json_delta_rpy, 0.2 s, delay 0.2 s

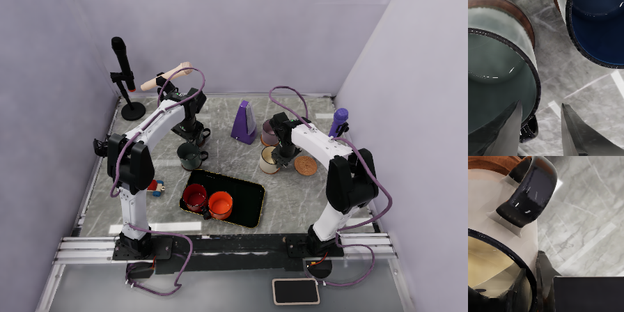R 303 -203 78, 13 -20 -97, -78 -62 2, 7. L 393 144 121, 21 19 -96, 85 -53 8, 30. Camera -124 7 858, 51 -3 -86, -2 -100 2

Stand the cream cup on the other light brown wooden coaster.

{"right": {"position": {"x": 0.0, "y": -0.3, "z": 0.0}, "rotation": {"roll": -0.1, "pitch": 0.2, "yaw": -0.1}, "grip": 0.00}, "left": {"grip": 0.34}}
